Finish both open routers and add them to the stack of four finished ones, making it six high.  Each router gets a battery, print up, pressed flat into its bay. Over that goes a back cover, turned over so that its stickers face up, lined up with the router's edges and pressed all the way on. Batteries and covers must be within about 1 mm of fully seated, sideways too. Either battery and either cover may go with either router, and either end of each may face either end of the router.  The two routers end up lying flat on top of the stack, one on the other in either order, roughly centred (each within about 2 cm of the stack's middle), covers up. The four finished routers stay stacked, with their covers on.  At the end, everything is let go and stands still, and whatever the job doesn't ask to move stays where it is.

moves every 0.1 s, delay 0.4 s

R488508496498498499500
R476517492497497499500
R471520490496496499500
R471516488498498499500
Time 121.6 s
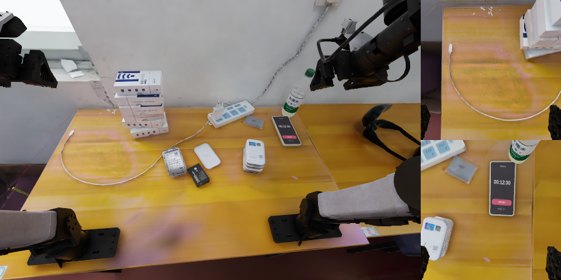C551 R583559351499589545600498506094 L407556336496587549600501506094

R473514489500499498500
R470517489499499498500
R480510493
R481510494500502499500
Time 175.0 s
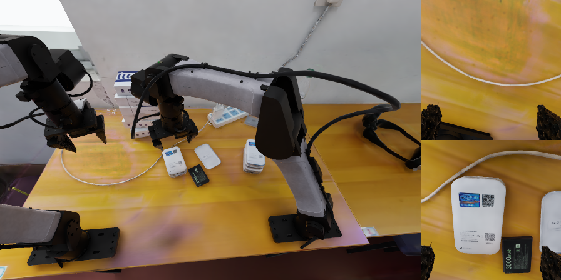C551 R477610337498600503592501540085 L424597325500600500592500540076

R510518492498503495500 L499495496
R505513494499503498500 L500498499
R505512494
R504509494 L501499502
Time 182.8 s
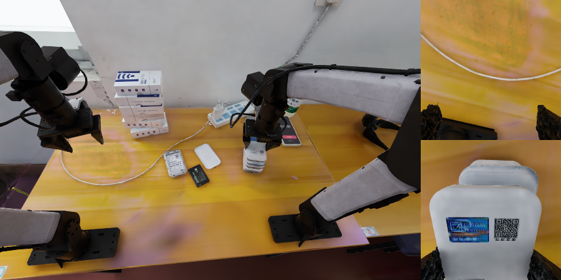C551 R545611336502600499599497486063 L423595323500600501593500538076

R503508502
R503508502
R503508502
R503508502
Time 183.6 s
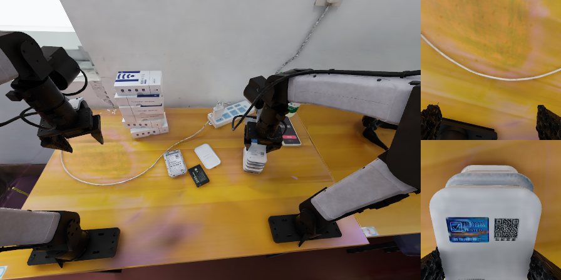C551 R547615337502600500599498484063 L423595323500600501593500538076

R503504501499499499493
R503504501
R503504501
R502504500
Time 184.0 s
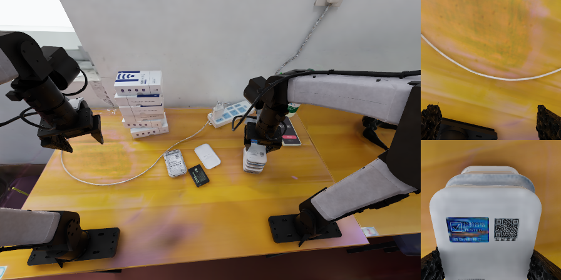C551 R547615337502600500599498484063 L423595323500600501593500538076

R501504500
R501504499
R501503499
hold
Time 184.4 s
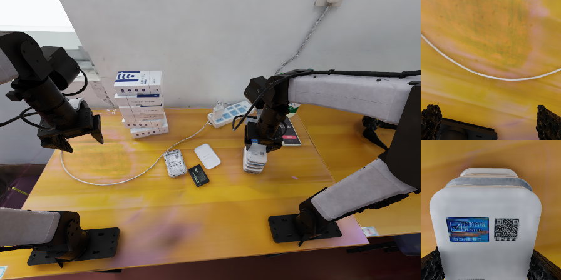C551 R547615338502600500599498485063 L423595323500600501593500538076

hold
hold
R500500500500500500523
R500500500500500500523
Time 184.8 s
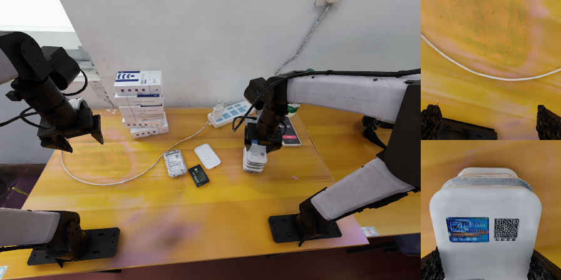C551 R547616337502600499599498485063 L423595323500600501593500538076

R500500500500500500516
hold
hold
hold
R500484500
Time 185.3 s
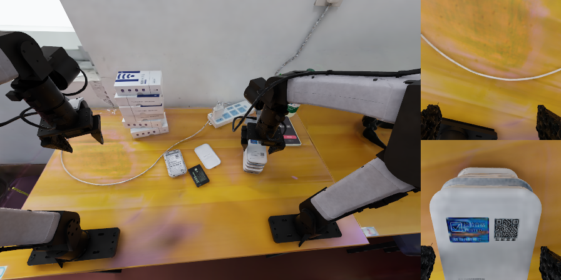C551 R547616337502600499599498485084 L423595323500600501593500538076

R500468500
R500459500
R501456499
R491473489498496499500
R478488482498491499500
R467499479498488499500
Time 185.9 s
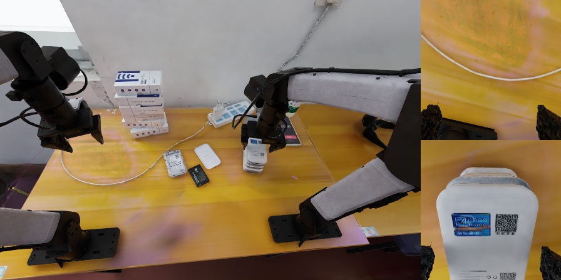C551 R547612338502600500599498486085 L423595323500600501593500538076

R461503480499487499484
R460507483499489499484
R459507487500490500491
R455506491502490502500
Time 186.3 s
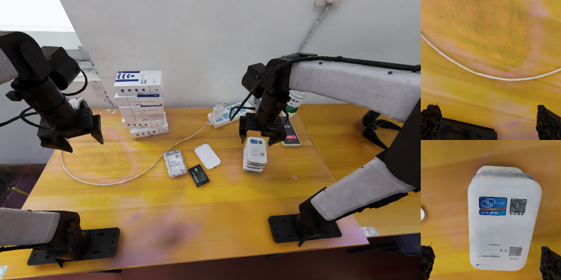C551 R542606337502600500600498492085 L423595323500600501593500538076

R453504493503490503500
R452503493503490503500
R451504492503490503500
R451505491503490503500
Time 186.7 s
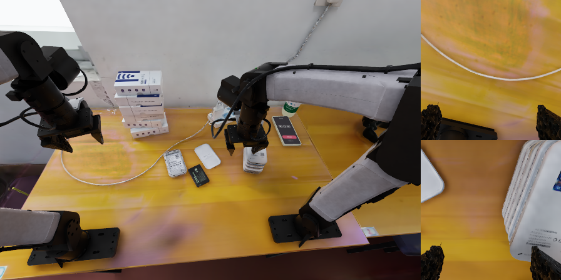C551 R531610330505600496599495509070 L423595323500600501593500538076

R452505491502490503500
R452505491502490503500
R453505491502490504500
R457504490502490504500
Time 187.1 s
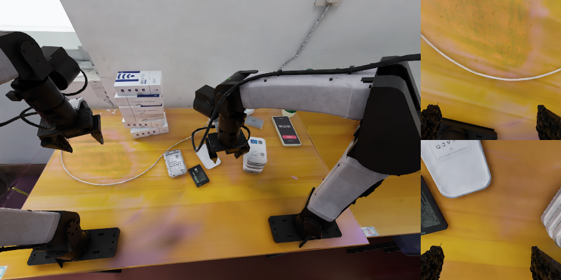C551 R518614326506600498597495524070 L423595323500600501593500538076

R465502492502492503500
R477506496501492503500
R486509498501491503500
R492509499501492502500
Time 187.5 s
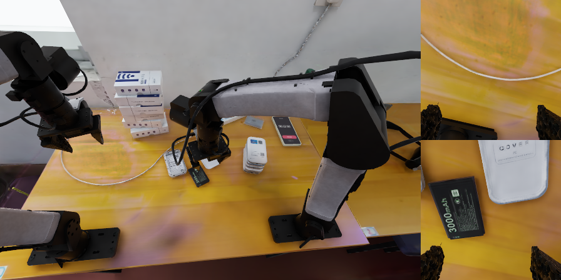C551 R505618323505600499593496536070 L423595323500600501593500538076

R496511497500493501500
R499512496500494500500
R499512496500495500500
R499512496500496501500
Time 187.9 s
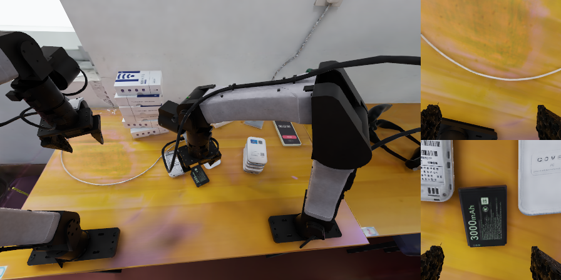C551 R499620322503600500590497543070 L423595323500600501593500538076

R498511496500496501500
R499511496500496501500
R497508496500497501500
R497505497
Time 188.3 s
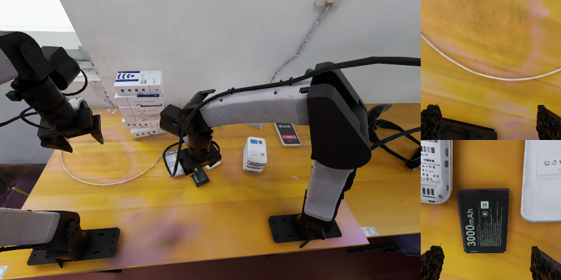C551 R499623321503600500588497547070 L423595323500600501593500538076

R496503497
R497502496
R497502496
R498502496
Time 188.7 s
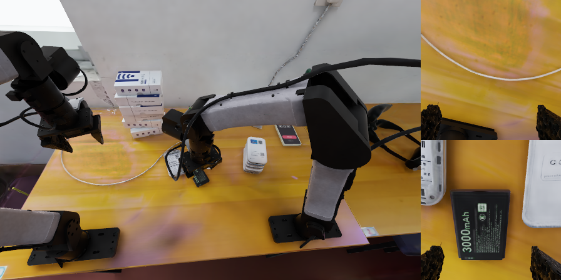C551 R500626321503600500587497548070 L423595323500600501593500538076

R498502496
R499502497
R499501498
hold
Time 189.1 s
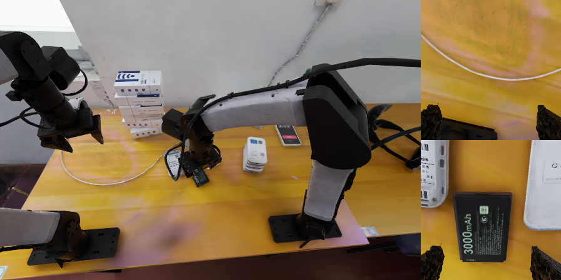C551 R499626321502600501587498549070 L423595323500600501593500538076

hold
hold
hold
R500504498
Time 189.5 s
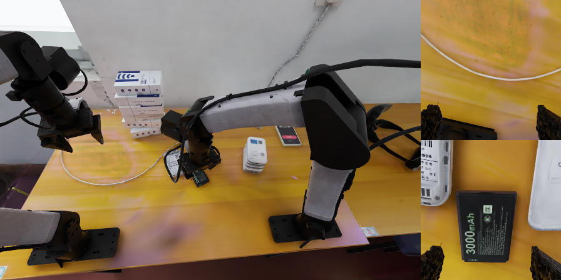C551 R499627321503600501587497550070 L423595323500600501593500538076

R501508497500501501500
R501511497
R500510498
R497506500501502502500
R497506501501502502500
R498508501
R498507501
R499506501
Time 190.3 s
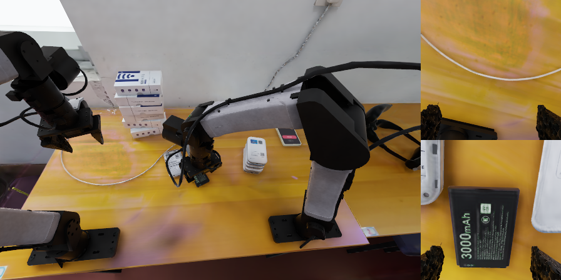C551 R500630319503600500586497550070 L423595323500600501593500538076

R499503501
hold
hold
hold
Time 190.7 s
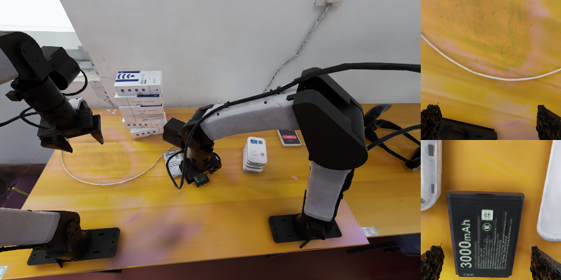C551 R500632319502600501586498550070 L423595323500600501593500538076

hold
hold
R500500500500502500471
R500500500500501500471
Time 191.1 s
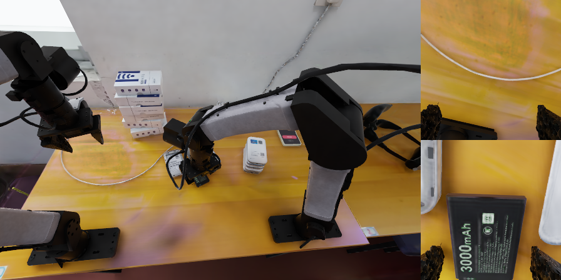C551 R500633320502600501586498550070 L423595323500600501593500538076

R500500500500501500485
R500500500500500500494
R500500500500500500494
R500500500500500500494
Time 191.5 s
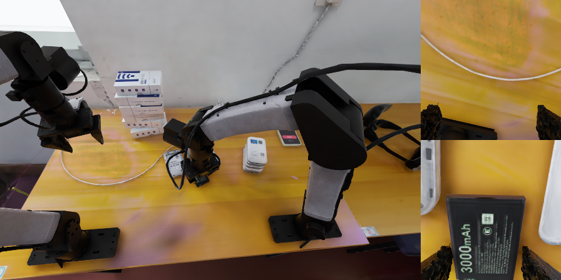C551 R500633320502600501587498549052 L423595323500600501593500538076

R500484500
R500469500500500500504
R500459500
R498450501500500501490
R486454506501502501490
R476460511500504501504
R476471511500504500500
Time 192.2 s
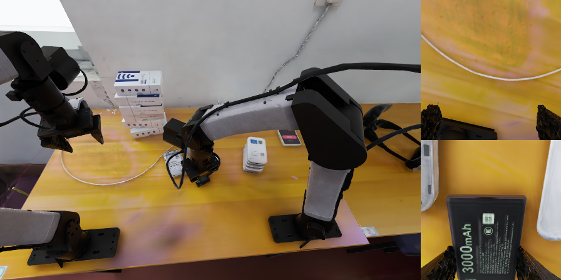C551 R500631319503600500587497549048 L423595323500600501593500538076

R476486511498505497500
R478494510497506495500
R479493509498505496500
R477490510499505497500
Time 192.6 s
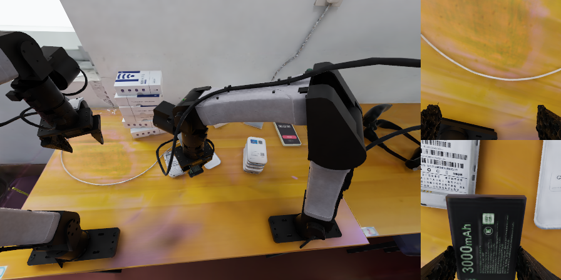C551 R492619323498600502588500547048 L423595323500600501593500538076

R478488509499505497500
R477489510499504497500
R489492504499503496500
R502500498498502496500
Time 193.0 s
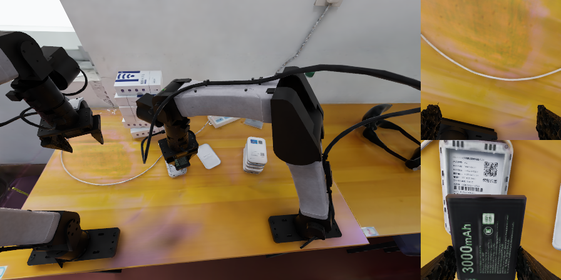C551 R482619328500600501591499542048 L423595323500600501593500538076

R510506495498502495500
R509508496499501496500
R508509496
R505508498
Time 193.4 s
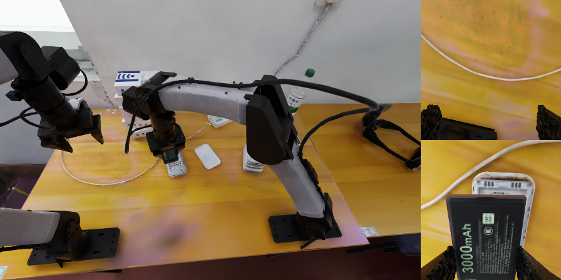C551 R474618332499600502592500538048 L423595323500600501593500538076

R502506499
R499502500501501502500
R498500501502501503500
R498499501502500503500
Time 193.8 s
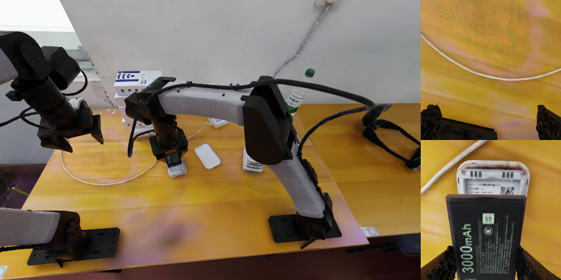C551 R477622330504600499593496537048 L423595323500600501593500538076

R498497501502500503500
R497492501502500504500
R496489501502500504500
R496488501502500504500
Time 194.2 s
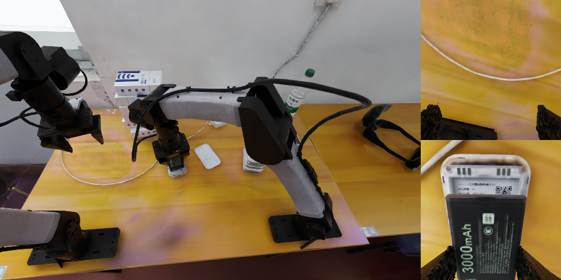C551 R478626329506600498593495536048 L423595323500600501593500538076

R496486501502499504490
R496486501502499503504
R497485501502499503500
R497485501502499503500
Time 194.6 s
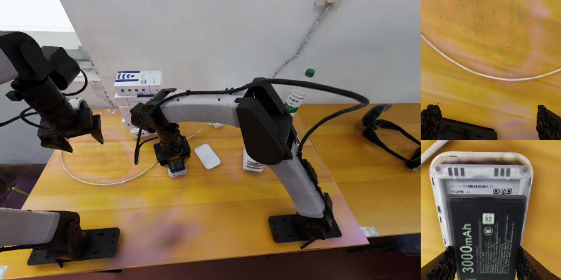C551 R479629329506600498593495536048 L423595323500600501593500538076

R497486501502499503500
R498489501501500502490
R499494501
R500499501500500500504
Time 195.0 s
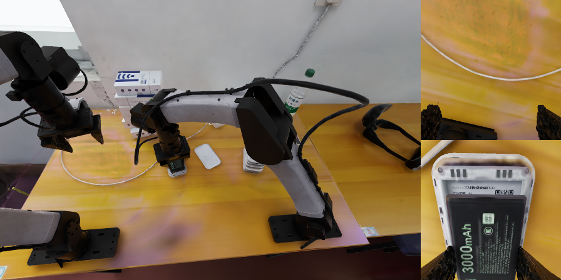C551 R478628329505600499593495536048 L423595323500600501593500538076

hold
hold
R500503503
R500506505500499501500
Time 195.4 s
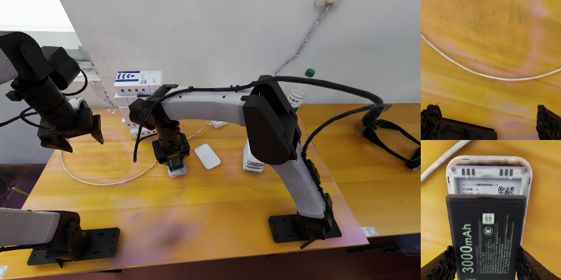C551 R478625329503600500593498536048 L423595323500600501593500538076

R500508506
R500508506
R499510504
R500512504
R500514504
R501515503
R502516502
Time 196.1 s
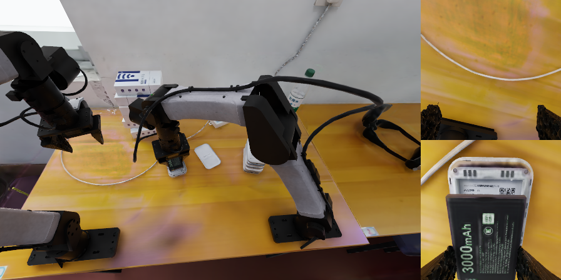C551 R477625330502600500593498536048 L423595323500600501593500538076

R503517502
R503516502
R503515502
R503514502
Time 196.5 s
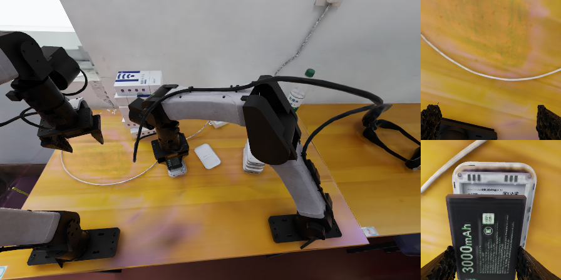C551 R477625330501600501593499536048 L423595323500600501593500538076

R503514502
R503514502
R503514502
R503512502
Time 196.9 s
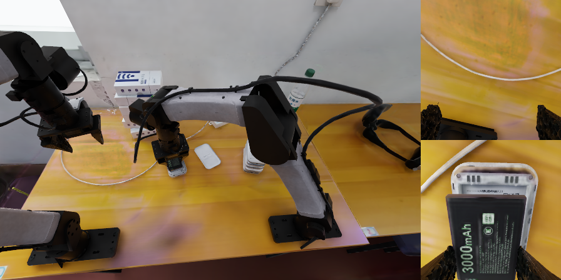C551 R476626330501600501593499536048 L423595323500600501593500538076

R502510502
R502508502
R502507500
R502507499
R502506499
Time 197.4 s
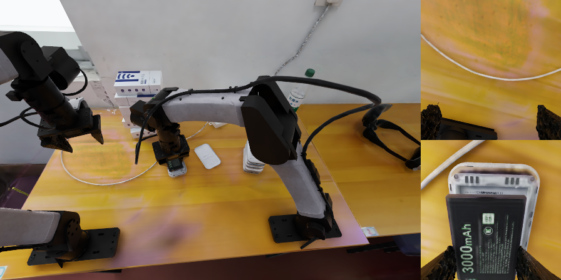C551 R477627330501600501593499537048 L423595323500600501593500538076

R501503499500500500490
R500500499500500500504
hold
R499497500
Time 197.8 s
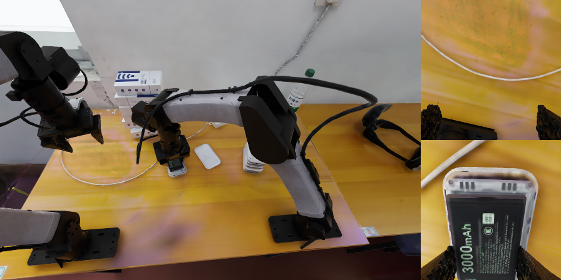C551 R477629331501600501593499537048 L423595323500600501593500538076

R499497500500500501490
R499497500500500501504
R499498500
R499498500
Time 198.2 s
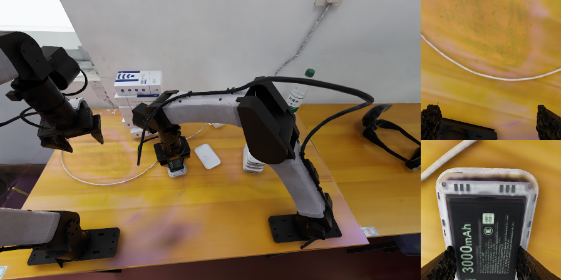C551 R478630331502600501593498537048 L423595323500600501593500538076

R499498500
R499498500
R499498500
R499498500500500501514
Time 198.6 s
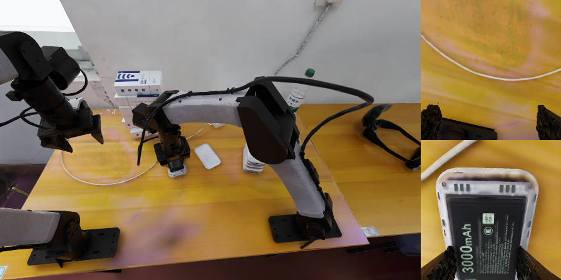C551 R478630331502600501593498537048 L423595323500600501593500538076

R499498500500500501512
R499498500500500501508
R500498500
R500498501
R501498501
R501483500
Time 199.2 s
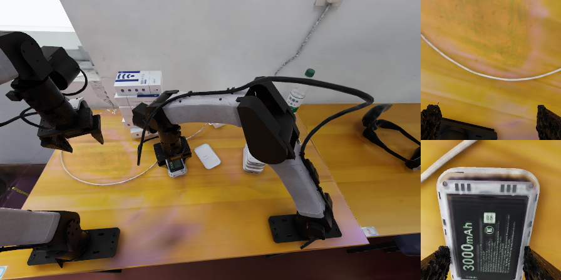C551 R477630331501600500593499537059 L423595323500600501593500538076

R501468500
R500465504
R498466508
R502479506
R506491502
R507503499498500496468
R506510498498500497468
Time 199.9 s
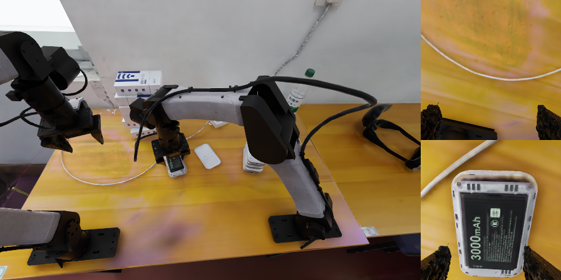C551 R476625332500600501593500537059 L423595323500600501593500538076

R506514498498500497483
R506518498499500497500
R503517499
R500514500
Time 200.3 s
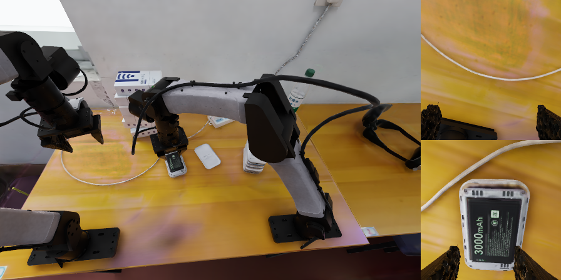C551 R475622333498600501593501537037 L423595323500600501593500538076

R498513501
R498513501
R499515500
R501516500
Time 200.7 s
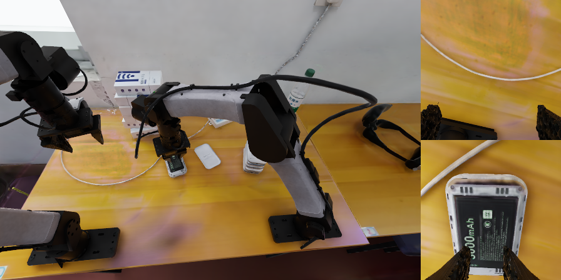C551 R477626332501600500593499537028 L423595323500600501593500538076

R501514500
R501511500
R500509500
R501509499
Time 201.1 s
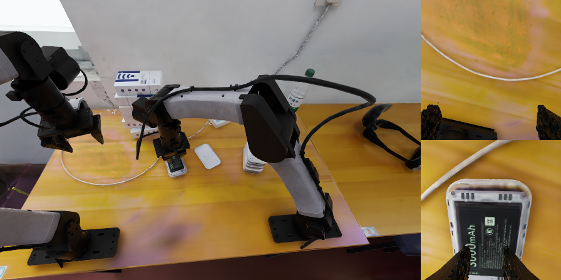C551 R477627333499600501593500537028 L423595323500600501593500538076

R501509499
R501509499
R501509499
R501509499
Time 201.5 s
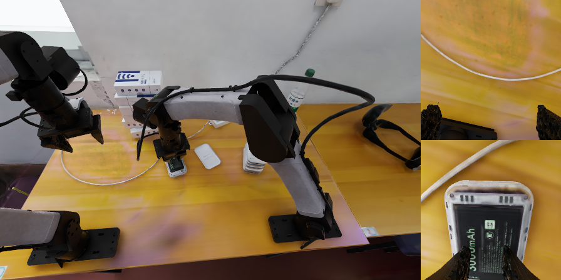C551 R476628333499600501593500537028 L423595323500600501593500538076

R501507499
R501504499
R501504499
R501504499
R501504499
R501504499
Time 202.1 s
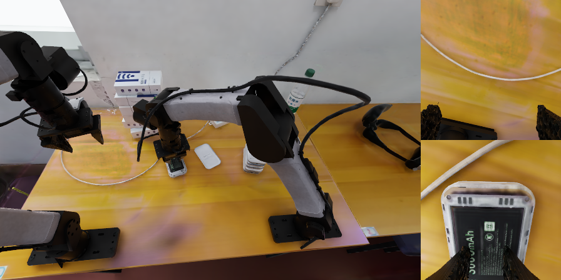C551 R477629333500600500593500537028 L423595323500600501593500538076

R501504500
R501504500
R501504500
R501504499
R500504499
R500488499
R501472500
R501466500
R502460499
R518469502500498500540
R534479506500496499540
R546483510500494499527
R531475513502495504507
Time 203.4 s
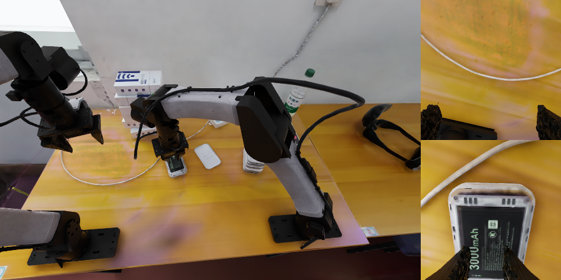C551 R475627333501600500593499537028 L423595323500600501593500538076

R526472516505494507500
R525476515505492507500
R528477514505492506500
R524476517506493507500
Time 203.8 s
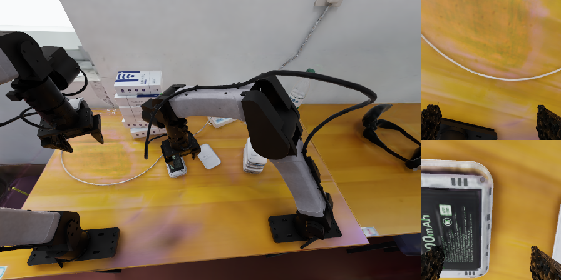C551 R486628333508600495592495539071 L423595323500600501593500538076

R518479516506493507500
R513480513506493507500
R509480512506494506500
R507480511507495506500
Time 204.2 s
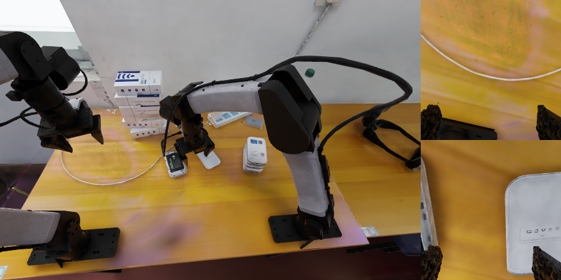C551 R497629336508600494590495544073 L423595323500600501593500538076

R505478511507496506500
R505477511507497506500
R504477512507497506500
R505478511507498506500
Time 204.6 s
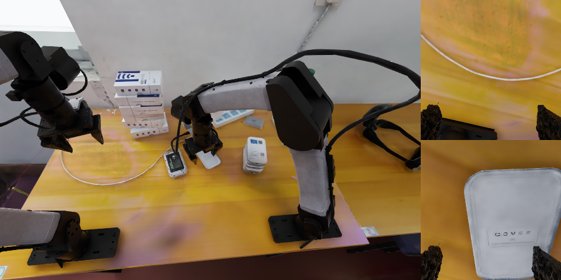C551 R503631338508600494588496548073 L423595323500600501593500538076

R505479511506498505500
R504478510506498505500
R502478509506499504500
R500478507506499504500
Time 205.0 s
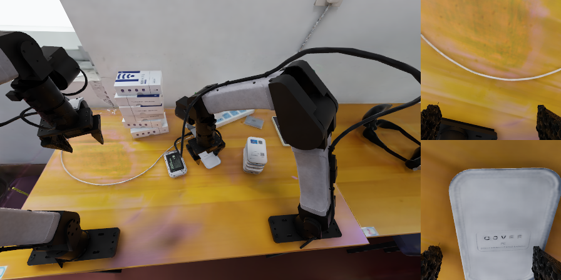C551 R505632338507600494586497550073 L423595323500600501593500538076

R500478507506499504500
R500478507506499504500
R500478507506499504500
R499479507505500504500
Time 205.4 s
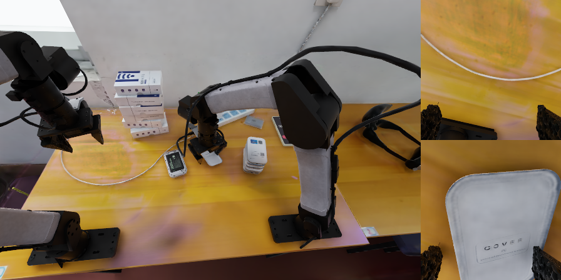C551 R506632339506600495586497551073 L423595323500600501593500538076

R499483506504500503500
R500490503
R500496501
hold
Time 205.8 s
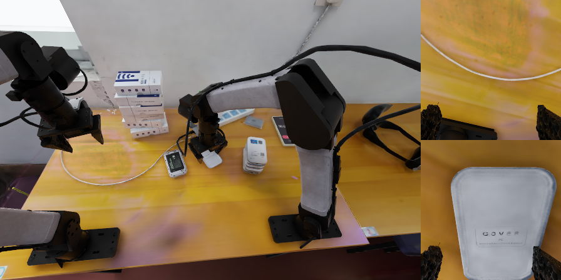C551 R506630340505600497585498552073 L423595323500600501593500538076

hold
R503503500
R506506501500500501500
R508509501501499501500
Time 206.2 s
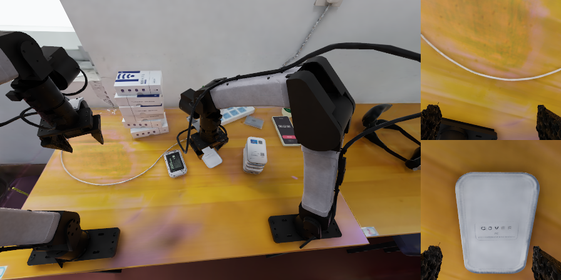C551 R506627341503600500585498552073 L423595323500600501593500538076

R507509501
R501508502
R497507503501499503500
R497508502
R498509501
R498509500
